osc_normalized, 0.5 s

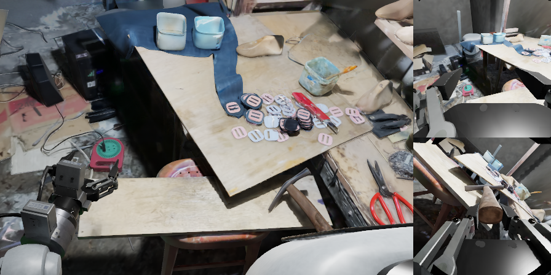R 244 -212 29, 92 30 -24, 38 -72 58, 36. L 420 336 165, 93 -26 -27, -27 -96 -1, 98. Camera -10 194 838, 57 -13 -81, -10 -99 9

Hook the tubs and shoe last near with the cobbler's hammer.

[-0.018, 0.101, 0.124, -0.506, -0.175, 0.188, 1.00, 0.000, 0.000, 0.000, 0.000, 0.000, 0.000, -1.00]
